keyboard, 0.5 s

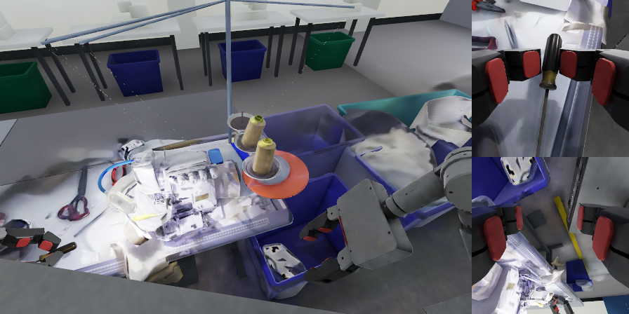R 226 689 270, -37 93 3, -9 -1 -100, 106. L -555 716 290, 57 73 38, 54 2 -84, 6. Base. Head 8 45. Camera 774, 0 71 71, 100 -1 0

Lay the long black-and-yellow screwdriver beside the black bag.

R> x1 L> a3 f21 w1 x6
